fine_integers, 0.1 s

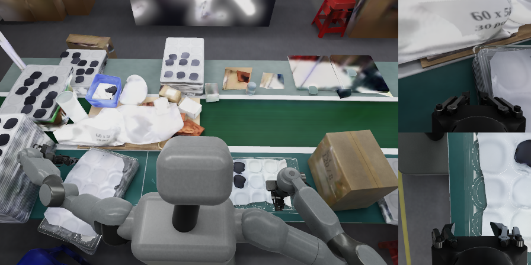R 204 -417 128, 0 -7 -100, 100 1 -1, 70. L 457 663 61, 42 -39 -82, -42 -88 21, 18. Camera -187 -49 1340, 55 1 -83, 2 -100 0
20444,-41717,12795,21731,22042,-803,6989,45688,66341,6077,26771,-5162,7259,1790

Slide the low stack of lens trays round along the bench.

20462,-41715,12780,21730,22025,-789,7046,46089,63312,5981,26191,-5818,6625,2020
